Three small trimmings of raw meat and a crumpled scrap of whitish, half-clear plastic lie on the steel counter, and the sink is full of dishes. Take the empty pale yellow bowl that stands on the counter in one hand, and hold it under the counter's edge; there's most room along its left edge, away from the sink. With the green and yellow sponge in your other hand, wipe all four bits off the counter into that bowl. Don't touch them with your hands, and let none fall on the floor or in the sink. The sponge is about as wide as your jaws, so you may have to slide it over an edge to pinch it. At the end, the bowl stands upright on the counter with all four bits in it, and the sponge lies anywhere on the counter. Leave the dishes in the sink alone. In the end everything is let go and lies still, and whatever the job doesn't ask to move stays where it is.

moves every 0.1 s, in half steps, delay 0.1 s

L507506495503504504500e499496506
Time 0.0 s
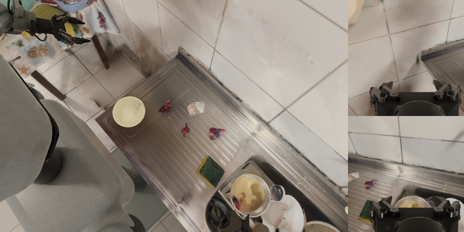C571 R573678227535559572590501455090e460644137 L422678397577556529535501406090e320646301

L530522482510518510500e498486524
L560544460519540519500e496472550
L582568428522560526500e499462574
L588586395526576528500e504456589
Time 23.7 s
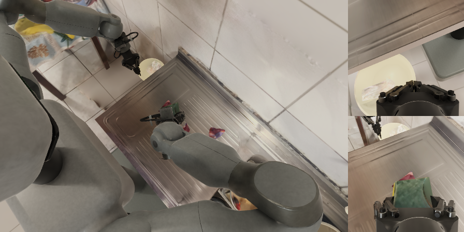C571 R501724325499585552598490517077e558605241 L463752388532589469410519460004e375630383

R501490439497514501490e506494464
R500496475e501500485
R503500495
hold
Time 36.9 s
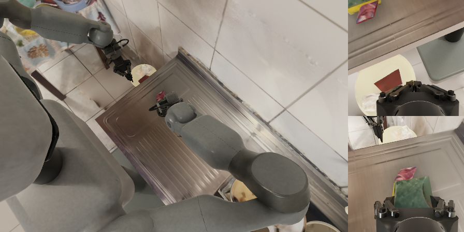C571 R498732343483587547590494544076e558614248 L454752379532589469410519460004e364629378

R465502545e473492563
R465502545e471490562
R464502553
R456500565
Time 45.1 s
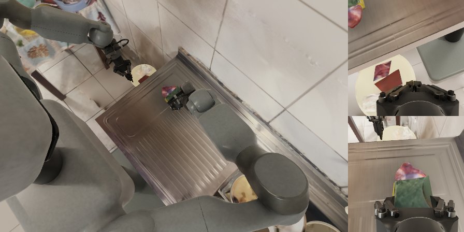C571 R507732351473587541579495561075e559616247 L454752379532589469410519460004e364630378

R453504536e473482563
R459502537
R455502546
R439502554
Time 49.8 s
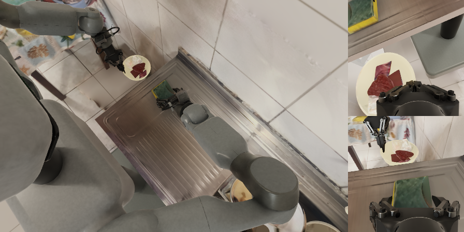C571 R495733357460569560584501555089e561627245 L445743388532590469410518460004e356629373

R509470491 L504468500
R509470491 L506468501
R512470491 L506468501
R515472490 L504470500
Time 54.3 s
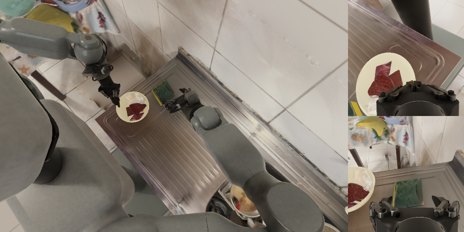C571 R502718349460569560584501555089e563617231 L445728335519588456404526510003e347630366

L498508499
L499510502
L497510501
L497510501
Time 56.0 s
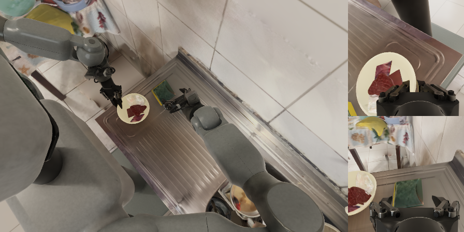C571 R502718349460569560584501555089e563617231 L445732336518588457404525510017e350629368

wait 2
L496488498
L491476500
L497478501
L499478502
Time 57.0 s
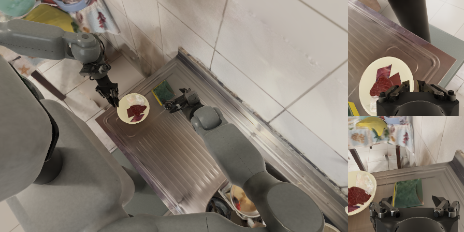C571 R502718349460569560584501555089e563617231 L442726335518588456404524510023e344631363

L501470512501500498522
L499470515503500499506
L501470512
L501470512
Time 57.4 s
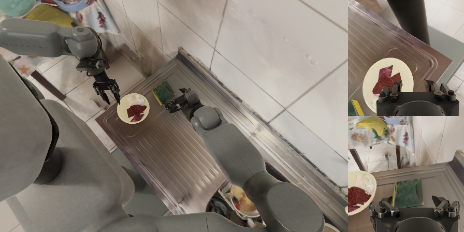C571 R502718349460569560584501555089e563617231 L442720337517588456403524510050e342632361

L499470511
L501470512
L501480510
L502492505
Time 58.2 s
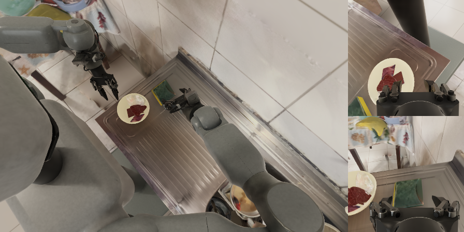C571 R502718349460569560584501555089e563617231 L441714339518588456404524510050e340634359

hold
hold
hold
hold
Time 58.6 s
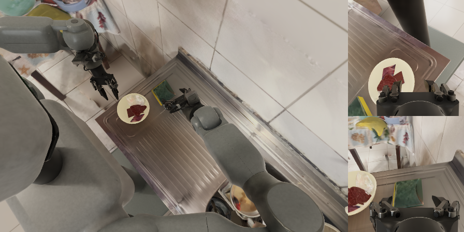C571 R502718349460569560584501555089e563617231 L441714339518588456404524510050e340634358

hold
hold
hold
hold
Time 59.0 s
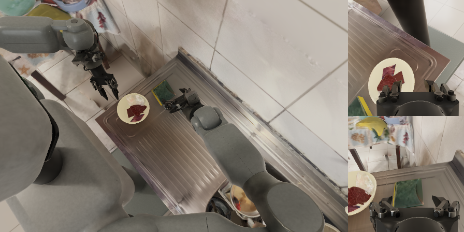C571 R502718349460569560584501555089e563617231 L441714339518588456404525510050e340634358

done
